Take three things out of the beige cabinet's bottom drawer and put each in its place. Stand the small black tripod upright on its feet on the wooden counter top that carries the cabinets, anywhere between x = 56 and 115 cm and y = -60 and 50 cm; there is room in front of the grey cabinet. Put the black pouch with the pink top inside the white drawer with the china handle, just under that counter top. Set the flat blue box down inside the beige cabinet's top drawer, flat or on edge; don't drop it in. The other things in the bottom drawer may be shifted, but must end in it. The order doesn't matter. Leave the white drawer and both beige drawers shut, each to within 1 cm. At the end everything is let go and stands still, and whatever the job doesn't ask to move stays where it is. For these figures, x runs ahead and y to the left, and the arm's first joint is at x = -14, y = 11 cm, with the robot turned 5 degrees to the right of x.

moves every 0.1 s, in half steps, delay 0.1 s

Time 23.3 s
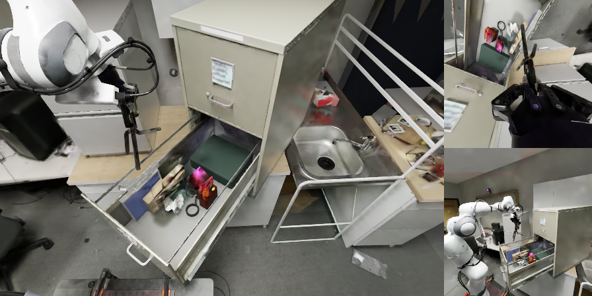C549 R425602386505594533400503509024e416567247

R435498587503500507490
R436510594503498507490
R441520600504498505490
R451522592504498505490
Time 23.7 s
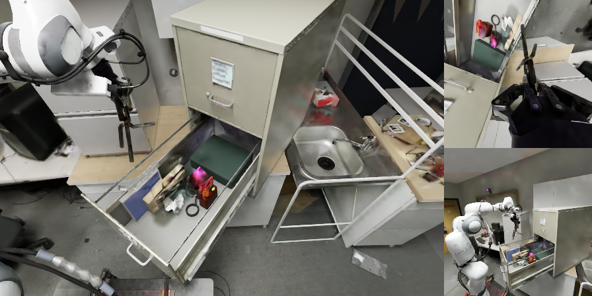C549 R417604395505594533400502509024e415567256

R464536591504500505490
R472546589504500505490
R478548583504500505490
R485558580504500505490
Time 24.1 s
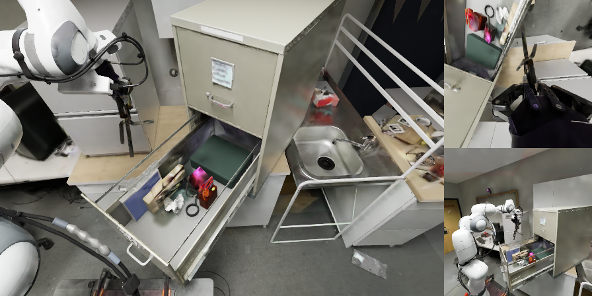C549 R413611405505595532400502509024e413568266

R491564577506500506490
R497568576506500506490
R499550561506500506490
R505552560504500505490
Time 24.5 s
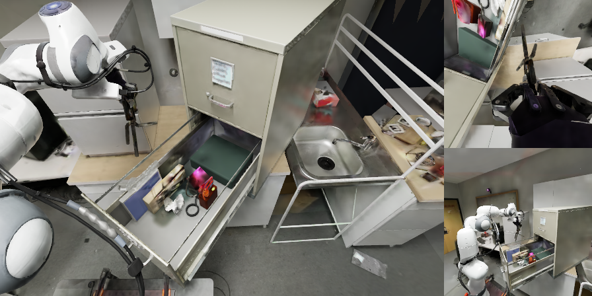C549 R413622414505595532400502509024e413570273

R506556561504500505490
R508562566507498504490
R505550560507498504490
R506556561505498503490
